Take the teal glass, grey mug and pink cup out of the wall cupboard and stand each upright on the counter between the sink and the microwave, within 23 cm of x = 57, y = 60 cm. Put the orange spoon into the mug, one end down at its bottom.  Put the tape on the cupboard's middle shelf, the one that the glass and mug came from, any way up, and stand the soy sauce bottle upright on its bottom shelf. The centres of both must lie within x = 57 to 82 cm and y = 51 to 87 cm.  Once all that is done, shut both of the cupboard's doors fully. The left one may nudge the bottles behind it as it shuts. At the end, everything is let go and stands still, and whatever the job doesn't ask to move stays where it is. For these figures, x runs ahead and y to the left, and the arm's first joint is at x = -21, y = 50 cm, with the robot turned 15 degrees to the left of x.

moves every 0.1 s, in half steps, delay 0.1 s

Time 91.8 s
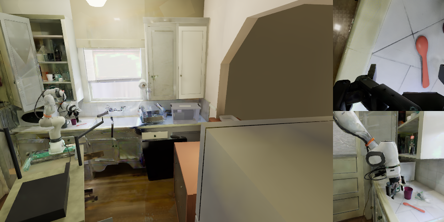C518 R168741871490597523450475583091e165612760

R525552599497492464500
R525554601497490462500
R525552597497490464500
R525548589498492466500
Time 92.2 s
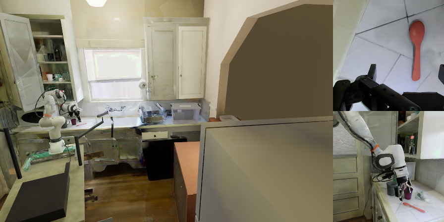C518 R169745883504597524441483579091e159619770

R525544579496494468500
R525538567495496472500
R523534555496498476500
R523530545494500479500
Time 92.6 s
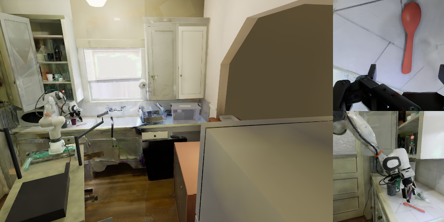C518 R170749894515596525434490575091e153627778

R522524528495502485500
R521522523495502485500
R520520519493504487500
R520520519493504487500
